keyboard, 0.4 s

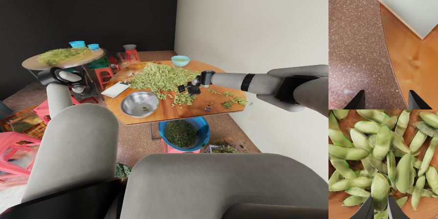R 197 422 563, -3 94 33, -15 -33 93, 12. L -429 340 457, -21 77 60, 94 -1 34, 37. Base. Camera 468, 0 72 70, 100 0 0

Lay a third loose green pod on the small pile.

R> a10 f7 s2 q1 j1 z8
